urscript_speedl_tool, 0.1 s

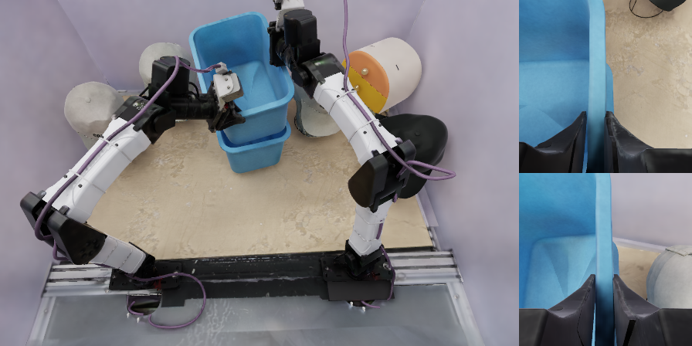R 35 510 684, -28 27 92, 96 5 27, 15. L -52 548 478, 87 38 31, 25 20 -95, 15. Camera 893, -1 87 50, 100 1 0

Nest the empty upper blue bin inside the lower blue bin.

speedl(in_tool([-0.044, -0.032, -0.016, 0.01, -0.03, 0.00]), a=5) # right
rq_move(255) # right
speedl(in_tool([-0.041, 0.033, -0.021, -0.03, -0.01, -0.02]), a=5) # left
rq_move(254) # left
